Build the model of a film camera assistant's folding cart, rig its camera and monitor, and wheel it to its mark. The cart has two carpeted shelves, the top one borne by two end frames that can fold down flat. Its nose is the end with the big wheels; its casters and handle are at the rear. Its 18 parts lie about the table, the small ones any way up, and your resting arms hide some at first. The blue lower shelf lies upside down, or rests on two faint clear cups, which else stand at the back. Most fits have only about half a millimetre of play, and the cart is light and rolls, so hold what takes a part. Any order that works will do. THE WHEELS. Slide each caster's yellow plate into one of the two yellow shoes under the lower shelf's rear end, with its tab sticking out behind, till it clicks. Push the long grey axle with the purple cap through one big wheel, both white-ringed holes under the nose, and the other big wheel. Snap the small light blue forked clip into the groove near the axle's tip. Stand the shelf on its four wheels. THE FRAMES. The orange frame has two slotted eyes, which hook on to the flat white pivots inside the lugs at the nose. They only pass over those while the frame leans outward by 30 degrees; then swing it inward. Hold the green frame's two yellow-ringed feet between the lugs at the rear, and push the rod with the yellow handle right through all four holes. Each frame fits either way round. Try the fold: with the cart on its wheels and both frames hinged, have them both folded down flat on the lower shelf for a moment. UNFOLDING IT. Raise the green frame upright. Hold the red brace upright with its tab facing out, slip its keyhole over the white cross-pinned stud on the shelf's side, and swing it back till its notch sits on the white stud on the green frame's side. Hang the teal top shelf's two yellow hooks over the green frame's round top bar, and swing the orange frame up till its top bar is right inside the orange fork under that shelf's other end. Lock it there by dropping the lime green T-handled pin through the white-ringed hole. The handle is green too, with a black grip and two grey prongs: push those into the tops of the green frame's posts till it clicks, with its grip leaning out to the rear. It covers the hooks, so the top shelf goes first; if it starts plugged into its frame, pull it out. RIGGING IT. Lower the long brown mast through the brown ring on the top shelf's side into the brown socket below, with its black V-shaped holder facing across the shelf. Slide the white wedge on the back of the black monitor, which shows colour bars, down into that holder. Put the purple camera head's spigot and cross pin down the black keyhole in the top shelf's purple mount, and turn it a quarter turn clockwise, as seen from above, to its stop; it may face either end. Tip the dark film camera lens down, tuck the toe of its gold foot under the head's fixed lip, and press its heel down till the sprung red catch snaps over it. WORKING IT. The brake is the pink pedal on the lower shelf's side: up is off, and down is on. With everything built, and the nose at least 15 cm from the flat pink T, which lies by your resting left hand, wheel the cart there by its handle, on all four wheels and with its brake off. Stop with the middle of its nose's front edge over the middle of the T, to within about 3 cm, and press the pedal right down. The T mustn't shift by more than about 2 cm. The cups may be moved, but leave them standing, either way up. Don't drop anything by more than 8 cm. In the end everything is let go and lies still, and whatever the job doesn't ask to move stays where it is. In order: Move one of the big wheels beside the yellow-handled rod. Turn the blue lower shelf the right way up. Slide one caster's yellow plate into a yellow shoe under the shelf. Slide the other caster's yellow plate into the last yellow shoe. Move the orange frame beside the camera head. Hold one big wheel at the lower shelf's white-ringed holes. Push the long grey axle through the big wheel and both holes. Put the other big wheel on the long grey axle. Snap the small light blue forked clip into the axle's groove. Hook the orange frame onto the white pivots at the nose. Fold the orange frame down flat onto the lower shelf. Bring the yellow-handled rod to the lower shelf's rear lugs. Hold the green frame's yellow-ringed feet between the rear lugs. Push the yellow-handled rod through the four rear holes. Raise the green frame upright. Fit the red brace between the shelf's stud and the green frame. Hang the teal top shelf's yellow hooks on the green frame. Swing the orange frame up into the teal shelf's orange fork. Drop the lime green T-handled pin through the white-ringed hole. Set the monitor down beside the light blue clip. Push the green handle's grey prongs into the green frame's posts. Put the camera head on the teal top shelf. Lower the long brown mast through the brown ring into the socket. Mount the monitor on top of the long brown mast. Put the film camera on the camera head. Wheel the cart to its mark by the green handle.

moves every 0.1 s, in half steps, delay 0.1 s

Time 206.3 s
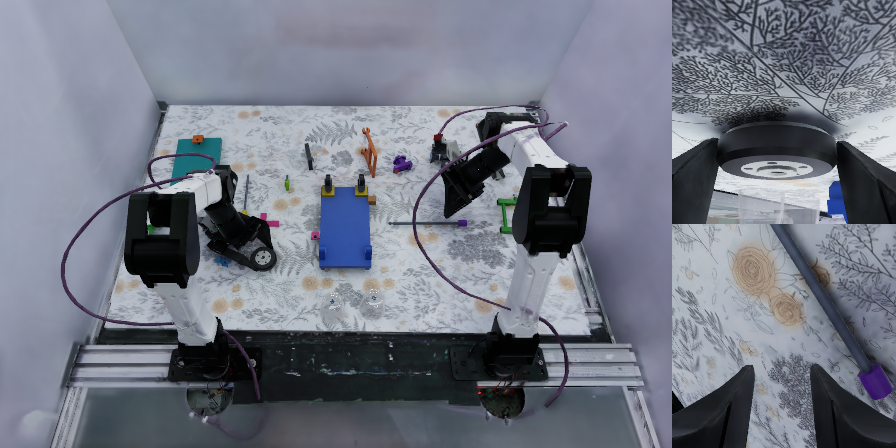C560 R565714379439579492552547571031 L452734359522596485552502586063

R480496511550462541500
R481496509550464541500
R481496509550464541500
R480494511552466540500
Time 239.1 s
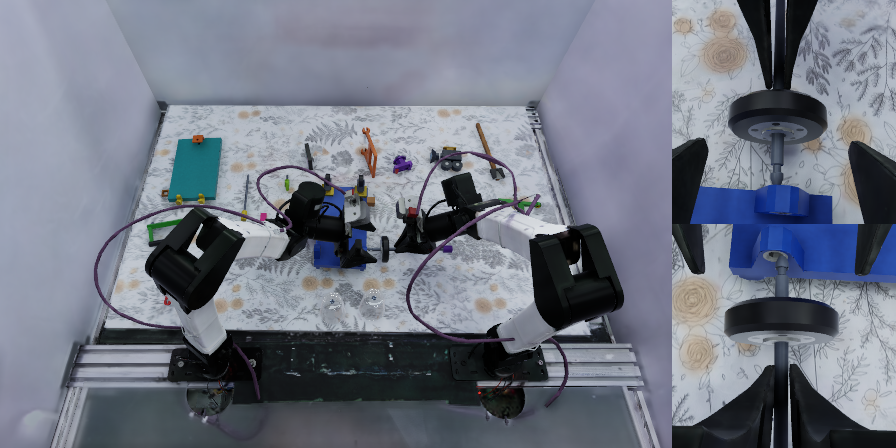C560 R532718355413550500500501600008 L525710355596528500501498400078

hold
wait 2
R503500497
R508500497500504500493
R508500492
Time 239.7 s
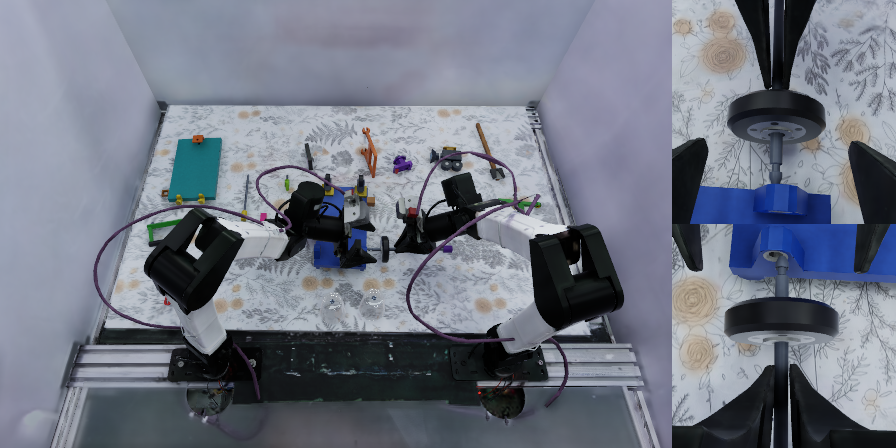C560 R532718355413550500500500600008 L525710355596528500501498400078

R505502489500508500493
R504508486498510499493
R505514483494512499493
R506518487493510497493
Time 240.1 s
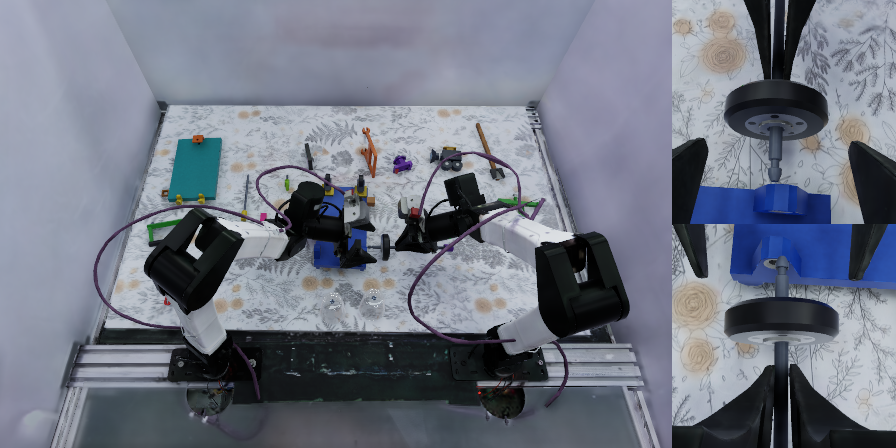C560 R533716355413548503502498600008 L525710355596528500501498400078

R506520492493508497493
R507522494495506496493
R507522494495506496493
R507522494495506496493
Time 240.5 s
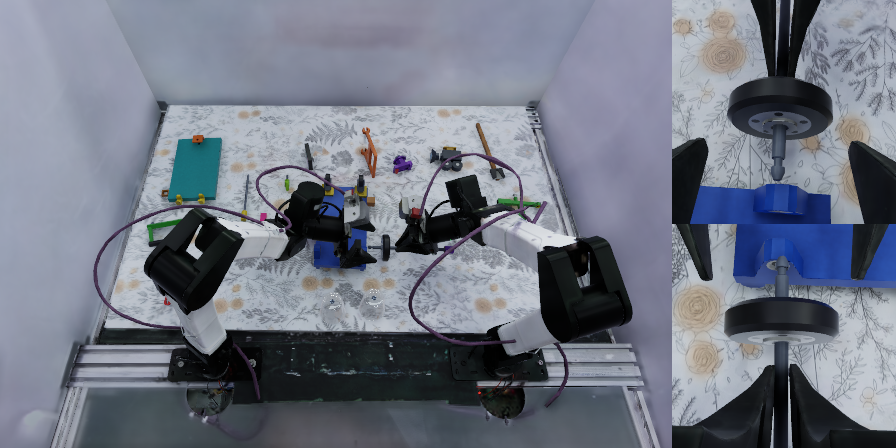C560 R533715355412548504503498600008 L525710355596528500501498400078

R508522492493506495493
R507520494495506496493
R504514500497504497493
R502508501
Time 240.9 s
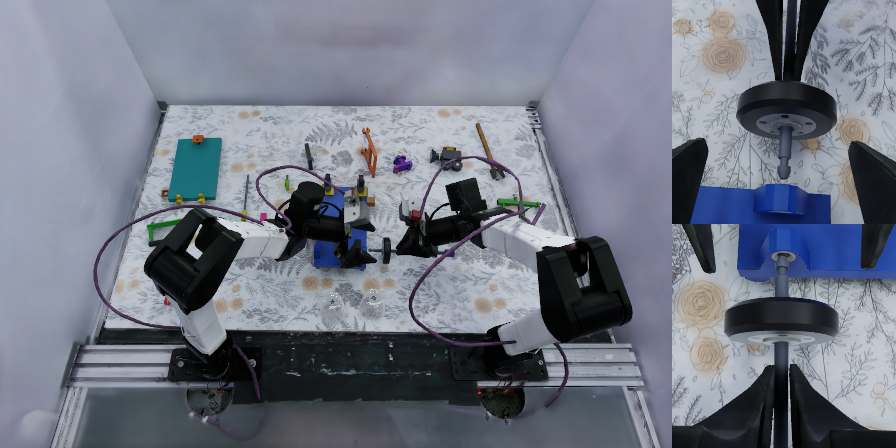C560 R533718353413549504505501600008 L525710355596528500501498400078

hold
hold
hold
hold
